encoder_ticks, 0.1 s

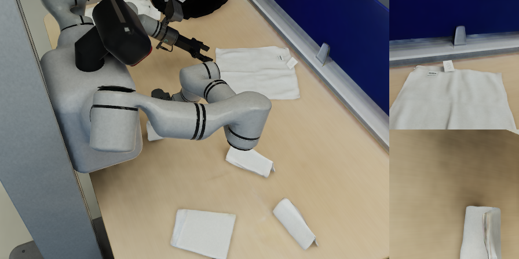R joints 70 91 -147 -102 -106 -52 86, 223 76 149, -3 49 -87, -6 87 49, 9. L joints 2 -122 59 96 126 63 -131, 424 327 143, 80 -21 -56, -24 -97 2, 64. Camera -70 -785 1082, 25 62 -74, 93 -37 0
2846,3087,380,882,838,1461,3031,9,2072,665,2717,3141,3477,2762,561,64

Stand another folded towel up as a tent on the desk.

2817,3075,373,874,830,1481,3016,0,2072,665,2717,3141,3477,2762,561,64
